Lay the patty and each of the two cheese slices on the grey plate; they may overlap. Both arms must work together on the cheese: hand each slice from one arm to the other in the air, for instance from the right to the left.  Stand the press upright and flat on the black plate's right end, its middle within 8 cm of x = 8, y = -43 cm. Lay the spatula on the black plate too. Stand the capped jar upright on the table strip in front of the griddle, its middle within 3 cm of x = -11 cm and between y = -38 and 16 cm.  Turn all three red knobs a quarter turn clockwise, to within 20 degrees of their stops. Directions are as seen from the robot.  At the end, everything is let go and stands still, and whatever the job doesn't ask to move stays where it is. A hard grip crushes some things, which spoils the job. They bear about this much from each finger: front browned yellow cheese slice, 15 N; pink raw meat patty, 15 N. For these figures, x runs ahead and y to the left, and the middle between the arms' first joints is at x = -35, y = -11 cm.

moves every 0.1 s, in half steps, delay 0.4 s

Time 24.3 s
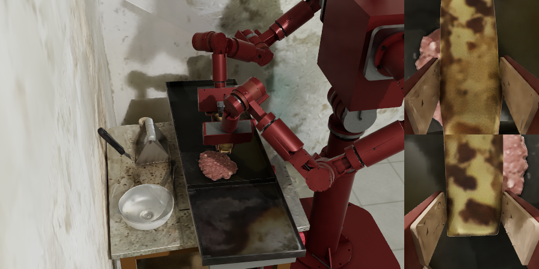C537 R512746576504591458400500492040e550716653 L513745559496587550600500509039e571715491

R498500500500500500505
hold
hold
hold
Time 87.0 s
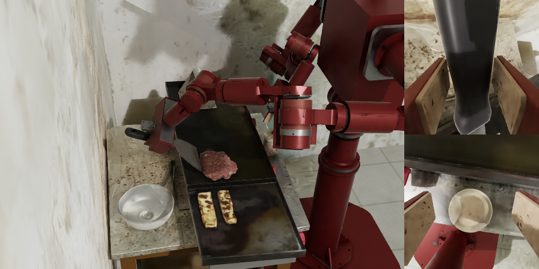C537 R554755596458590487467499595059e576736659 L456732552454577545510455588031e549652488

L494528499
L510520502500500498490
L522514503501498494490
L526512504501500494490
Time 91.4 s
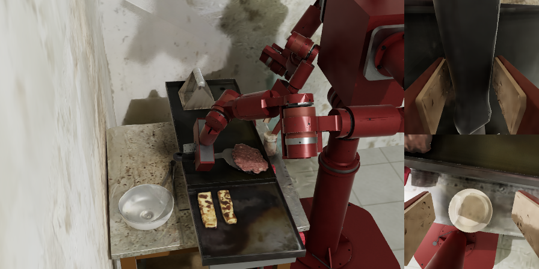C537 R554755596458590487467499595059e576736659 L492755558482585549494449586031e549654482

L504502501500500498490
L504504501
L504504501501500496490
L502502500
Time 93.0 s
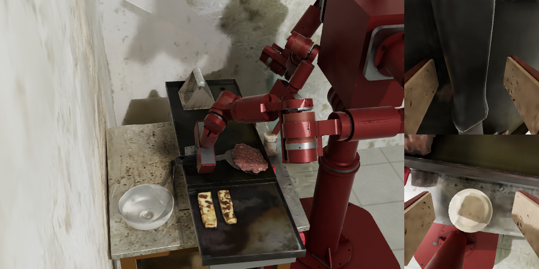C537 R554755596458590487467499595059e576736659 L494757558486585550491448585049e549657483

L511502506495500495500e498494514
L538510516480502483500e493486547
L564516520465502474500e492478582
L571514513455500475500e495474598
L561506501454498481500e500476591
L535500495467498491500e502484563
L512498498486500498500e502494525
hold
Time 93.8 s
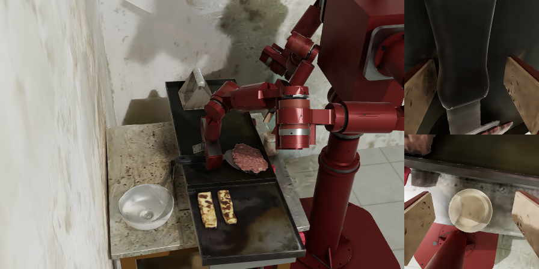C537 R554755596458590487467499595059e576736659 L504760561499594534484466593049e548654492

hold
hold
hold
L498496500500500500490
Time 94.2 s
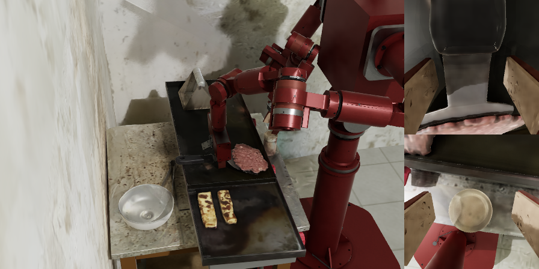C537 R554755596458590487467499595059e576736659 L511760560505599515482486597049e548652504

L494492499500500500490
L496496499500500500460
L498498500500500500460
L500500500500500500476
L500500500500500500476
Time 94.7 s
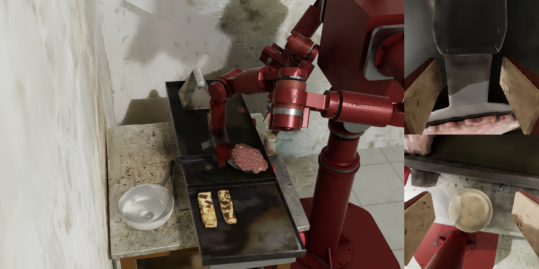C537 R554755596458590487467499595059e576736659 L510760560505599515482486597042e548652504

L500500500500500500476
L512498502499500504490
L524498504499500506490
L526496504499500508490
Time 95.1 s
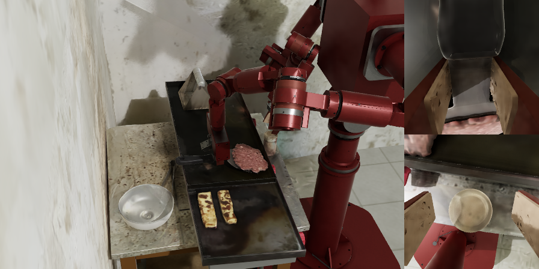C537 R554755596458590487467499595059e576736659 L510760560505599515482486597025e548651504

L524496504499500508490
L504488503500502502490
L486480500501502494490e496516485
L482478499501500492490e496526483
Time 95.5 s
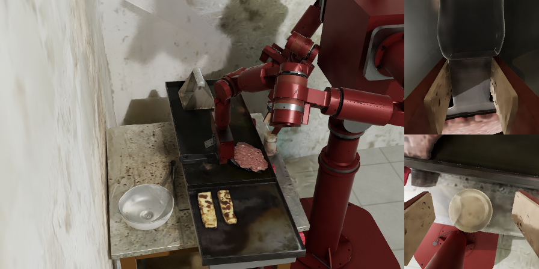C537 R554755596458590487467499595059e576736659 L513759561502599515482486597025e549648504

L484482498502498490490
L488486500503498492490
L492484501501500492490
L488478498502500490490
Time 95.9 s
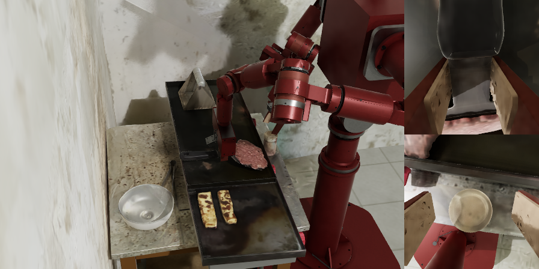C537 R554755596458590487467499595059e576736659 L513756561502599515482486597025e549646503

L486476498502500490490
L488476498502500490490
L490476498502500488490
L490476498502500488490
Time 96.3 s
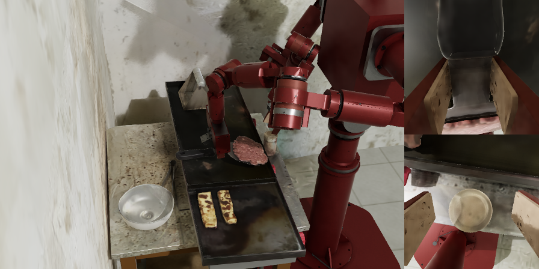C537 R554755596458590487467499595059e576736659 L510752560508598516481486597025e548650503

L496486501501498494490
L500498502
hold
hold
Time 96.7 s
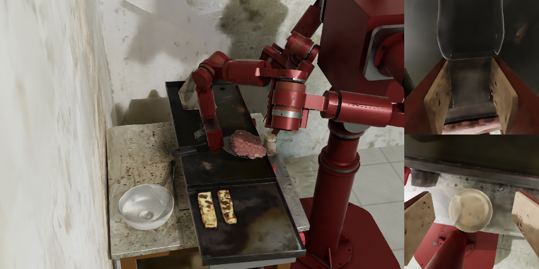C537 R554755596458590487467499595059e576736659 L506746559515597517480486597025e549653505

hold
hold
L496500483e500498490
L486504435497502504490e496486457
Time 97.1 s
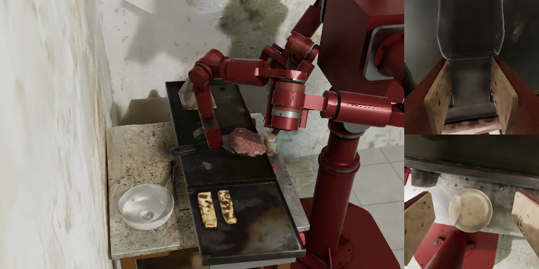C537 R554755596458590487467499595059e576736659 L506746559517597517479487597025e549653506

L480508378495502505490e499472417
L485510336495500505490e505462387
L501510318e516456371
L523510323e528458367
L539508348504498501490e537462378
L544506387506498501490e537470402
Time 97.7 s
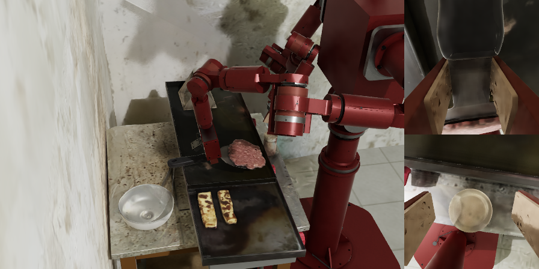C537 R554755596458590487467499595059e576736659 L505747547516597516481487597025e548651498

L530504436e525484441
L512502476e510494477
L503500496
hold
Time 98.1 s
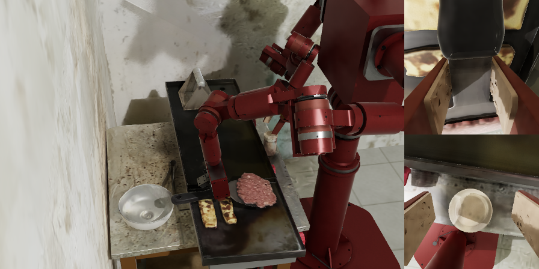C537 R554755596458590487467499595059e576736659 L510750508515598516481487597025e554643471

hold
hold
L502498500498498516490
L504498501495498532490
